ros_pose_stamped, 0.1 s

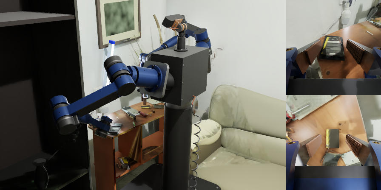R 388 -282 43, -1 0 -100, 74 -67 0, 58. L 438 137 24, 72 -53 -46, -59 -81 1, 58. Camera -809 1382 844, 55 -76 -34, -81 -59 0
right_pose: {position: {x: 0.3877, y: -0.2816, z: 0.0432}, orientation: {x: -0.914, y: -0.406, z: 0.003, w: 0.001}}
right_gripper: {position: 0.0585}
left_pose: {position: {x: 0.4382, y: 0.1369, z: 0.0235}, orientation: {x: 0.812, y: -0.262, z: 0.495, w: 0.164}}
left_gripper: {position: 0.0581}

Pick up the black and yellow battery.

right_pose: {position: {x: 0.3876, y: -0.2805, z: 0.0279}, orientation: {x: -0.913, y: -0.407, z: 0.005, w: 0.001}}
right_gripper: {position: 0.0579}
left_pose: {position: {x: 0.4356, y: 0.1308, z: 0.0439}, orientation: {x: 0.813, y: -0.258, z: 0.497, w: 0.160}}
left_gripper: {position: 0.0596}
